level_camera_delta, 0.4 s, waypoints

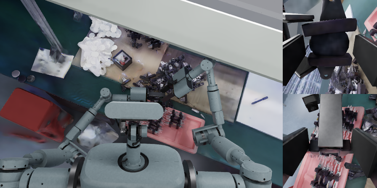R 133 1141 389, -65 70 -30, 3 42 91, 59. L 127 1174 375, 100 0 -3, -1 91 -42, 66. Camera 1339, 1 94 33, 100 -1 0

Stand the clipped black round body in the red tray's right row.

R500500500500500500497 L491500501500500500500
